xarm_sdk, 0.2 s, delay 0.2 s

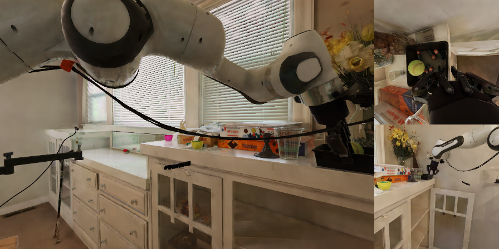R 841 -329 44, 40 -22 -89, -92 -11 -39, 40. Camera 199 -448 152, 62 79 -4, 79 -62 -1
arm.set_servo_cartesian([840.7, -329.4, 44.4, -156.5, -13.9, -89.2])
arm.set_gripper_position(385)

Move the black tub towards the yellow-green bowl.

arm.set_servo_cartesian([840.9, -328.5, 44.3, -156.5, -13.8, -89.2])
arm.set_gripper_position(347)
